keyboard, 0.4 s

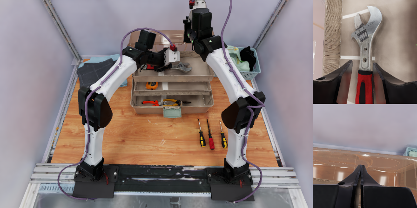R 135 512 680, -11 29 95, 99 0 11, 0. L 53 623 584, 80 53 28, 0 46 -89, 37. Camera 854, -1 86 50, 100 2 0

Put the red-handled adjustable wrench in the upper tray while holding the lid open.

R> r1 L> d1 r55 s23 i2 q1 l1 x1
